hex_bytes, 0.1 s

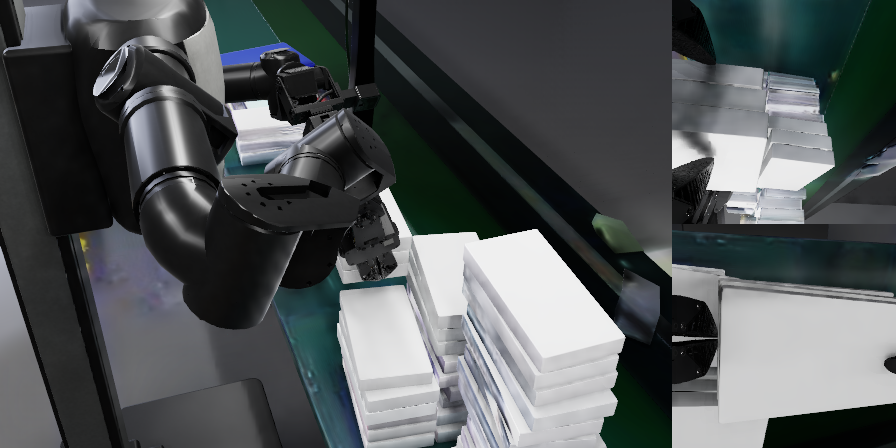R 65 722 913, 18 87 45, 93 -31 21, 0. L 28 701 1090, 39 55 -74, 21 -83 -51, 86. Camera 926, 0 57 82, 100 0 0

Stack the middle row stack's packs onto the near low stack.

7B97F07DA800800800FFF7E58248437FD7F48031BC
